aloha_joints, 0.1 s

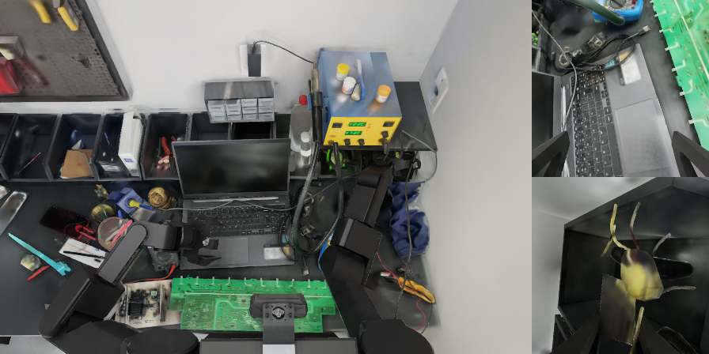R joints -44 -3 -28 -65 -38 -44 21, 647 -382 124, 75 -35 -55, -62 -11 -78, 25. L joints 28 -49 -30 109 37 -65 -34, 337 146 173, 14 -73 -67, -91 17 -38, 84. Camera -22 20 1180, 49 -1 -87, -2 -100 0
[0.493, -0.857, -0.525, 1.909, 0.654, -1.135, -0.600, 0.84, -0.776, -0.061, -0.487, -1.138, -0.666, -0.766, 0.369, 0.25]

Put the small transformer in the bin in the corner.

[0.493, -0.857, -0.525, 1.909, 0.654, -1.135, -0.600, 0.85, -0.794, -0.032, -0.505, -1.068, -0.723, -0.658, 0.368, 0.09]
